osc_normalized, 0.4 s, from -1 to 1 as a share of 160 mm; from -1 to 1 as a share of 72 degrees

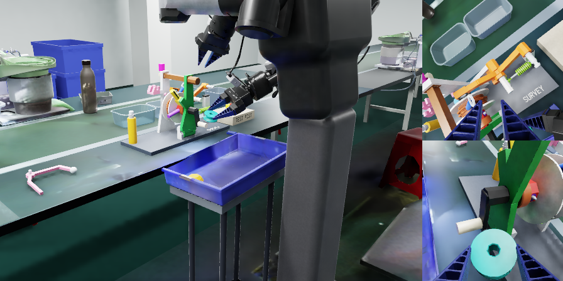R 355 -1 99, 46 78 -42, 89 -38 26, 52. L 429 -29 266, 64 -9 -77, -50 -81 -32, 24. Camera -569 1004 473, 64 -69 -33, -73 -68 1

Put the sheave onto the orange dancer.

[0.218, -0.334, 0.288, -0.230, -0.461, 0.214, 0.80, 0.000, 0.000, 0.000, 0.000, 0.000, 0.000, 0.52]
